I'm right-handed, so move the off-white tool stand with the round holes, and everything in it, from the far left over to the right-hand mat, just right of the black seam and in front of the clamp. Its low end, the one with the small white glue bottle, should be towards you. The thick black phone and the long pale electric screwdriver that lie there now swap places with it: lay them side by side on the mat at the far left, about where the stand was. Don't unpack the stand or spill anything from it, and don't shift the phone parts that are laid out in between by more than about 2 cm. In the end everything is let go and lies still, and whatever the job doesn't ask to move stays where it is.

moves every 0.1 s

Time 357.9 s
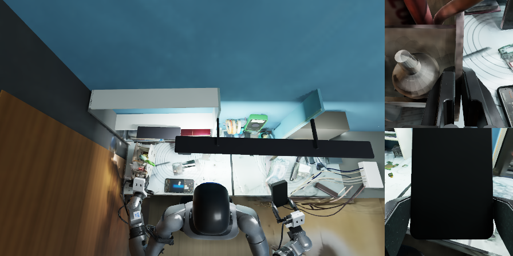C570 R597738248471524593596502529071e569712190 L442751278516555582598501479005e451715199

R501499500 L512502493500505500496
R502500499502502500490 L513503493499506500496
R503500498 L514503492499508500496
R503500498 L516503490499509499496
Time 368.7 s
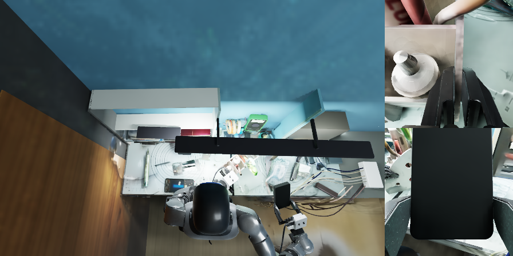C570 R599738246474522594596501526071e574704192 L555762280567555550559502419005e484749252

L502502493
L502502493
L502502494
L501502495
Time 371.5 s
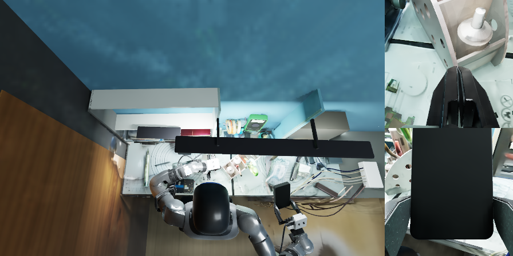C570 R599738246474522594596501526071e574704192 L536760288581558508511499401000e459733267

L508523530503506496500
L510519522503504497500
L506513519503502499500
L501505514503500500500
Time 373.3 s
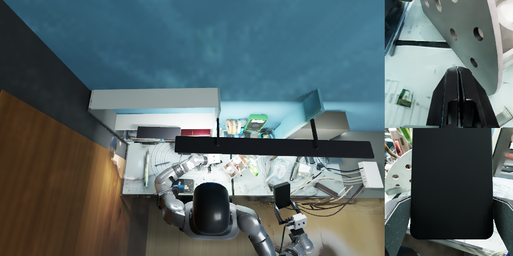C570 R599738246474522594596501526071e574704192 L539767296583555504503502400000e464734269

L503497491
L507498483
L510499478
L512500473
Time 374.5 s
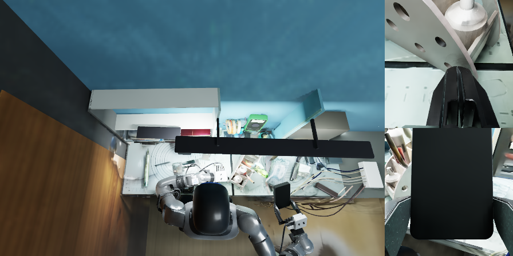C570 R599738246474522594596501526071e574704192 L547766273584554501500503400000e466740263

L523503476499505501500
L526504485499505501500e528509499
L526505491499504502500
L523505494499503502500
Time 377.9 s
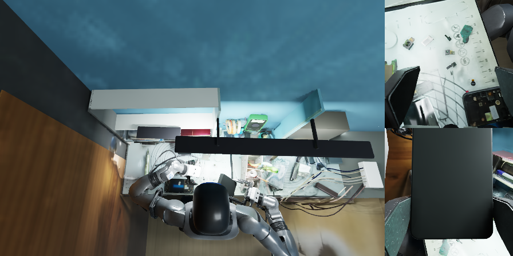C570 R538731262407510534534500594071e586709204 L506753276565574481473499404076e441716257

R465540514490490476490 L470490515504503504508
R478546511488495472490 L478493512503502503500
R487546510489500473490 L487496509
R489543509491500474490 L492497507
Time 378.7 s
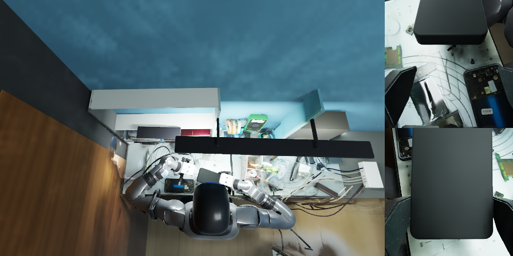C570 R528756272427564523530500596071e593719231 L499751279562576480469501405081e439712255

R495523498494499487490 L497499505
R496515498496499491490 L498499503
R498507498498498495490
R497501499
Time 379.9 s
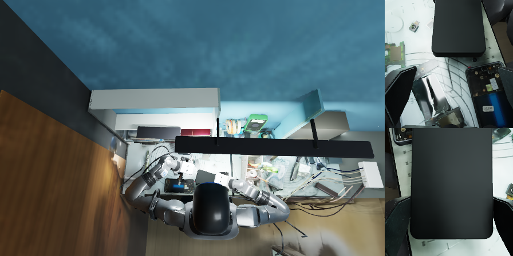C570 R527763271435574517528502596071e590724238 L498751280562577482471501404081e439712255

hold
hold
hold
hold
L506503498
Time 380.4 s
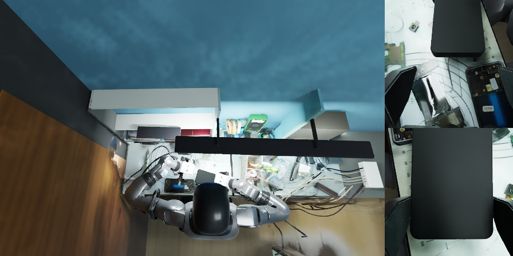C570 R527763271436574518528501596071e590724238 L498751280562577482471501404081e439712255

L511506495
L519511491
L522515490
L521516491
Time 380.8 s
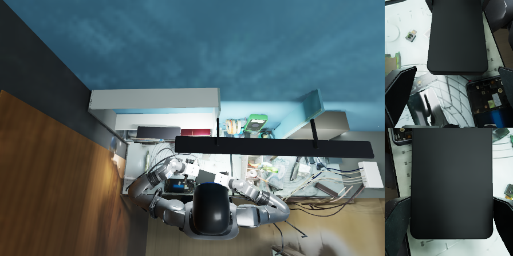C570 R527763271436574518528501596071e590724238 L505754277563576482471501404081e441716258

L517516492
L514514494
L513513494
L511511495
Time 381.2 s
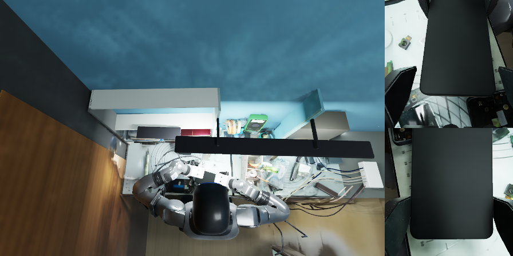C570 R527763271436574518528501596071e590724238 L510758276562576482472500404081e444720260

L510509496
L507506497
L506505497
L503503498
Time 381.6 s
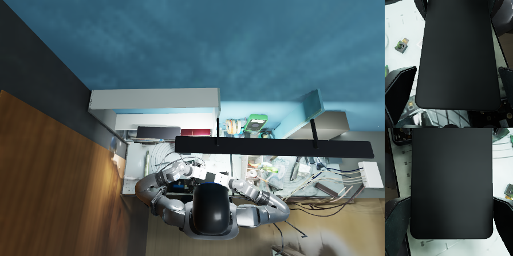C570 R527763271436574518528501596071e590724238 L513761275562576482472500404081e445722261

L502501498
L501500499501501501474
L502500499501501501474
L502500498501501500485
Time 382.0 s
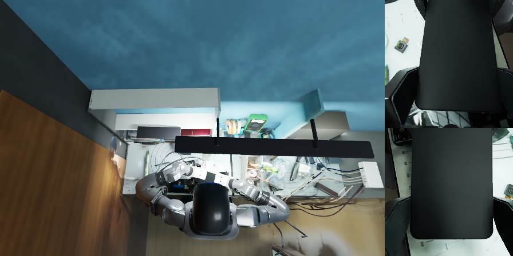C570 R527763271436574518529501596071e590724238 L513761275561577482472500404071e446723262

L502500498501501500485
L502500498501501499485
L501500498
hold
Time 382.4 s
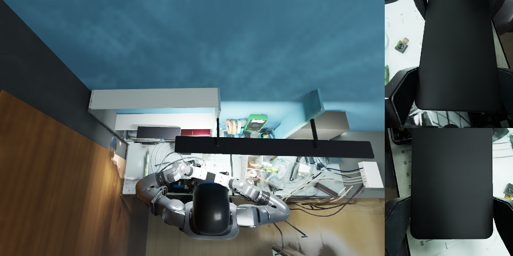C570 R527763271436575518529501596071e590724238 L513761275561577483472501404071e446723262

hold
hold
hold
R499500500500500500514
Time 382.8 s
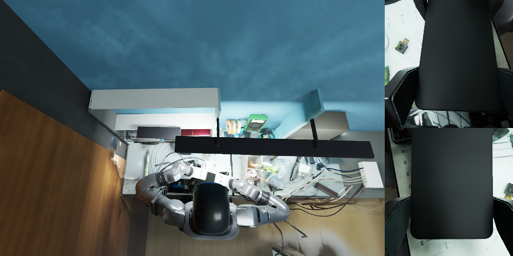C570 R527763271436574518528501596072e590724238 L513761275562577483472502404071e446723261

R500500500500500500512
R501501500499500499509
R502503498 L500500503
R503503498 L492498505
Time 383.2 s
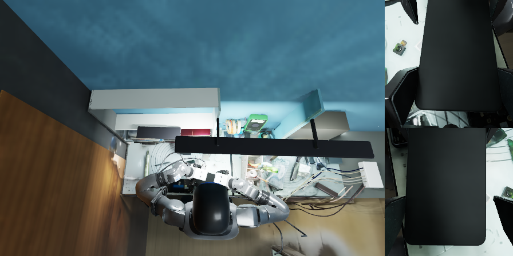C570 R526762272435574519528500596081e590724238 L513761274561577482471501404071e445722261

R502502498 L483497508
R501501499 L466494514
Re503494503 L455490517501498499490
R501494498501500504500e507487494 L448491520501488496490
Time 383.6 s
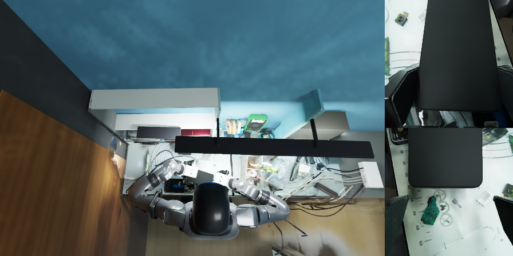C570 R527763271436575518528501596081e590723238 L499761278560578484475499403071e439715254

R501488495503500509500 L449492520502479493490
R502477494505500515500 L451493522503474492490
R502469497508500518500 L452492526505472491490
R502463499511499521500 L452492527506471491490
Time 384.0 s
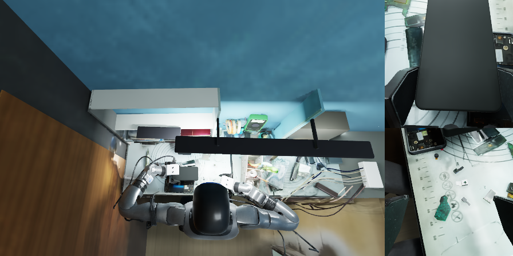C570 R529757267425563520530506595081e594715228 L480761281567574503505499400071e435703244

R502460499512499522500 L449493527505469492490
R504458499513499522500 L448493526505469493490
R505457497514499523500 L446495524504469493490
R505460497513499522500 L446497521504468495490
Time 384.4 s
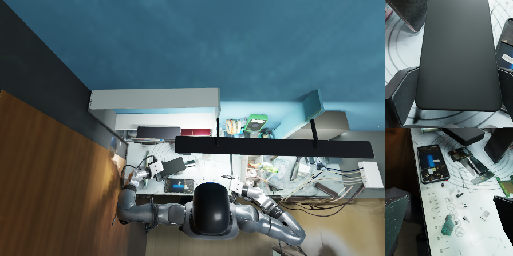C570 R531744265411539525529503596081e593708218 L462760288568567529540500408071e436698242

R505463496511500520500e495493484 L448498518503468497490
R505472497508499515500e497493491 L453499512502468499490
R503480497505500511500 L455499510502468501490
R502489500503500506500 L458499507501468502490
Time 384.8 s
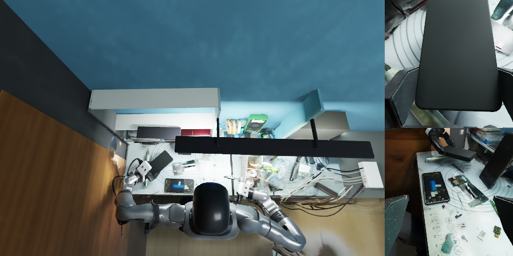C570 R532736263406521527528500596081e592706214 L448761290554565553571499429071e436697241

R501495500501501503500 L460500506501468502490
R501498501 L461501504500468502490
L460502503500468502490
L459501502500468502490
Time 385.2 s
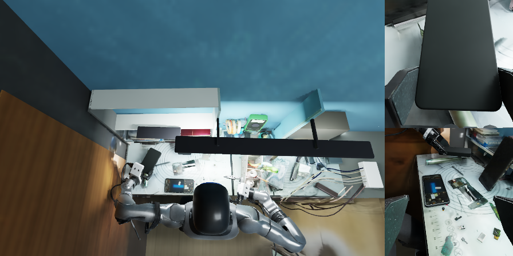C570 R532735263406520527528500596081e592706213 L438762291534565567590499456071e436695242

L458501501500468502490
L457508500499469503490
L457515500499470503490
L465520500498478503490
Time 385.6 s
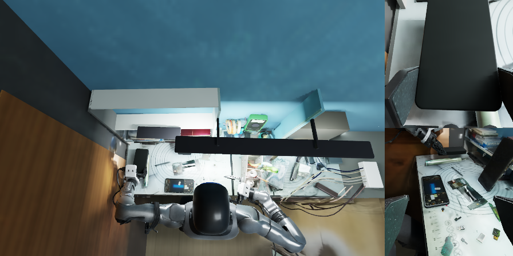C570 R532735263406519528528500596081e592706213 L427765292508566575600497491071e436696241

L471520502499486504490
Re502496504 L480516502499494504490
Re502495504 L485514500499498505490e497519488
L489510500499500505490e498515488
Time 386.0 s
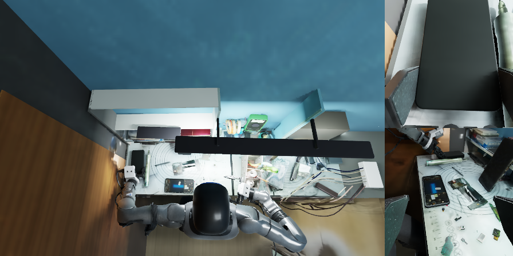C570 R532735263406519527528500596081e592705214 L421773292499566575600497504071e435704238

L491506503500500504490
L492501507501501504490
L492503501500500504490
L492503498499500503490
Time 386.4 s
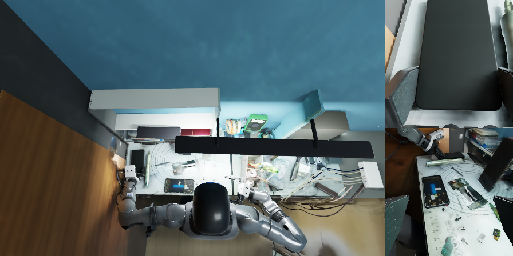C570 R532735263406519528528500596081e592705214 L421775293498565576600499503071e434708235

L494502497498500502490
L494503495497499502490
L494503495497499502490
L494502495497499502490
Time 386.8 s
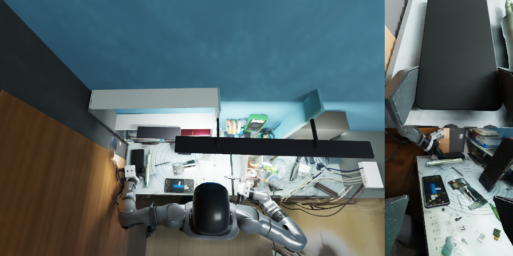C570 R532735263406519527528500596081e593705214 L421775293498564577600499503071e434709235

L494502495497500502490
L495502496
L496502496
L497502497
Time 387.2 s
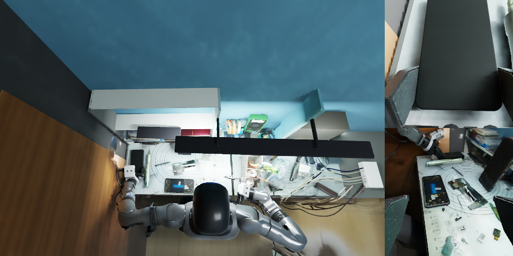C570 R532735263406519527528500596081e593705214 L420775293498565576600500503071e434708235

L498502497
L499501498
hold
hold
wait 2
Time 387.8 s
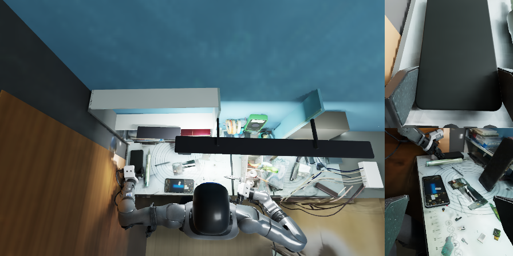C570 R532735263406519527528500596081e593705214 L419775292497566575600501503071e434708235

L501501500500500500514
L501500500500500500508
L500500500501500500505
L501499502
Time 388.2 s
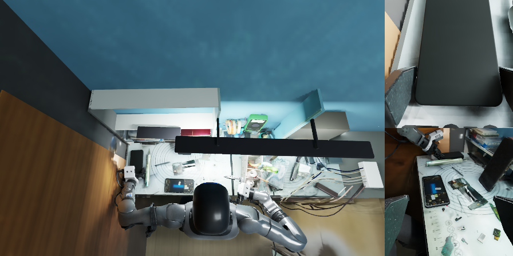C570 R532735263406519527528500596081e593705214 L419776292497567574600501503078e434708236

L500491501
L499484498
L502476496
L504470498503499499500
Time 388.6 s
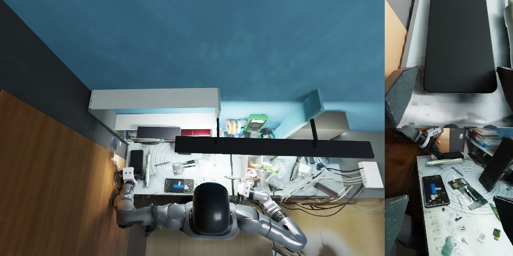C570 R532735263406519527528500596081e593705214 L419771288497569573600503502078e435702237

L506475497504499499500
L504484499504498498500
L502488496503498498500
L502487491
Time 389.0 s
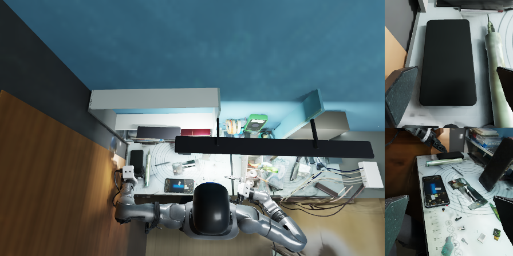C570 R532735263406519527528500596081e593705214 L422764292499563578600501501078e436696241

L499492476496497500500
L496503467491496500500
L498498479495497500500
L498498490
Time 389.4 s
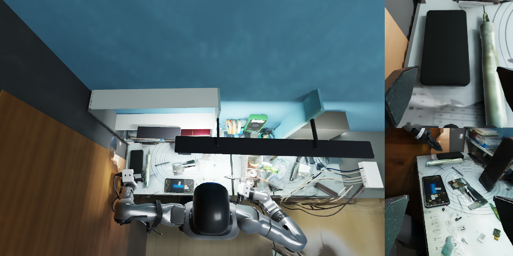C570 R532735263406519527528500596081e593705214 L423761285498567575600500502078e437691241

L498498496
L498498499
L498498499
L497498500
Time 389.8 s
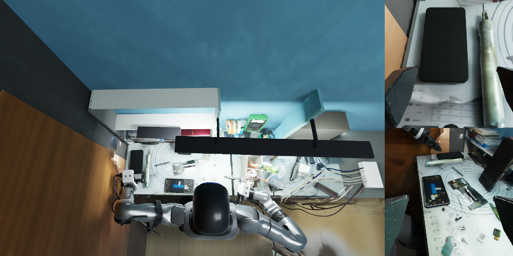C570 R532735263406519527528500596081e593705214 L423761285499567574600500502078e438690240

L497498500
L497498500
L498499500
hold
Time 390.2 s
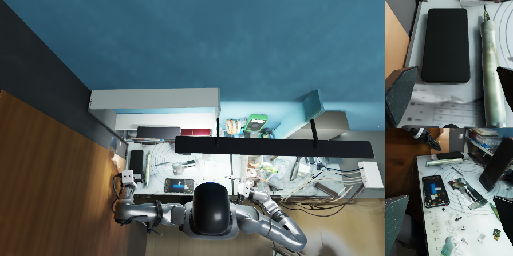C570 R532735263406519527528500596081e593705214 L423761284498567574600500503078e438690240

hold
hold
hold
hold
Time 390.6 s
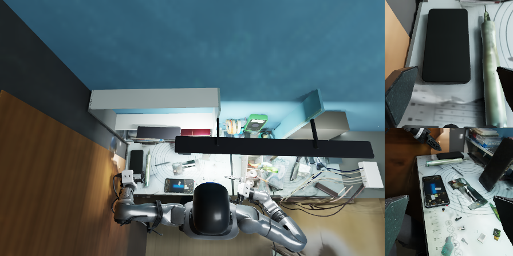C570 R532735263406519527528500596081e593705214 L423761284497567575600500503078e438690240

hold
hold
hold
hold
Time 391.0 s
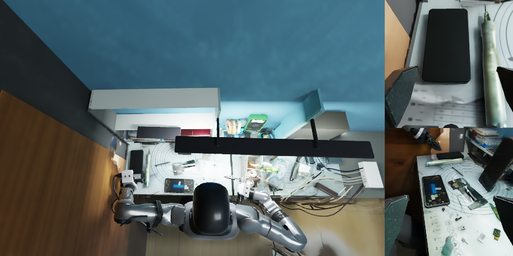C570 R532735263406519527528500596081e593705214 L423761284497567575600500503078e438690240

hold
hold
hold
hold
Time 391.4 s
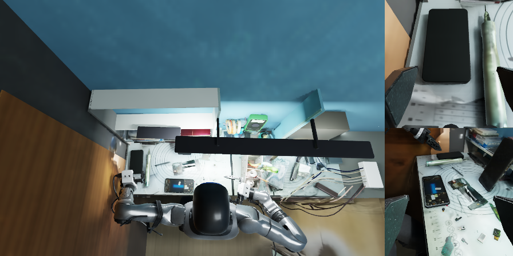C570 R532735263406519527528500596081e593705214 L423761284497567575600500503078e438690240

done
